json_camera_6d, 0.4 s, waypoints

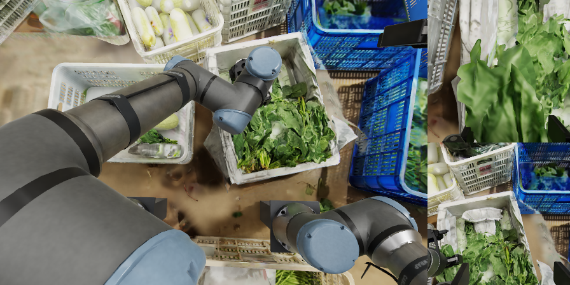R 319 -169 364, 0 -33 94, 100 0 0, 87. L 108 -111 773, 0 19 98, 97 -25 5, 78. Camera 1129, -1 -16 -99
{"right": {"position": [0.319, -0.169, 0.364], "rotation": [0.003, -0.945, -0.328, 1.000, 0.004, -0.004], "gripper": 0.087}, "left": {"position": [0.108, -0.111, 0.773], "rotation": [-0.257, -0.948, 0.186, 0.966, -0.253, 0.047], "gripper": 0.078}}

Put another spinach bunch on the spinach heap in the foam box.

{"right": {"position": [0.319, -0.169, 0.364], "rotation": [0.003, -0.945, -0.328, 1.000, 0.004, -0.003], "gripper": 0.087}, "left": {"position": [0.211, -0.077, 0.843], "rotation": [-0.102, -0.972, 0.212, 0.995, -0.104, 0.005], "gripper": 0.077}}
